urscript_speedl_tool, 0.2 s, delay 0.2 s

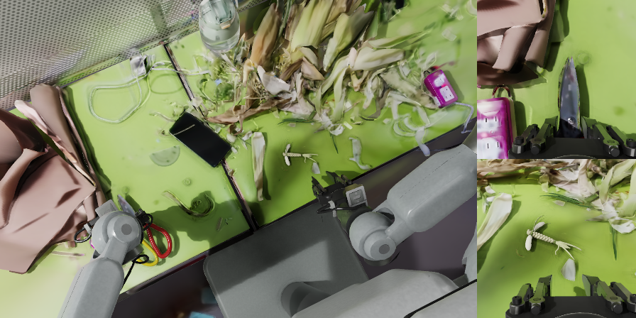R 216 1190 204, -21 81 54, 93 0 36, 41. L -275 1207 88, -13 97 19, 82 0 58, 34. Camera 1230, 0 98 21, 100 0 0

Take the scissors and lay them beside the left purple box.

speedl(in_tool([0.004, -0.002, 0.000, 0.00, 0.00, 0.00]), a=5) # right
rq_move(135) # right
speedl(in_tool([0.002, -0.001, -0.001, -0.01, 0.01, 0.00]), a=5) # left
rq_move(111) # left
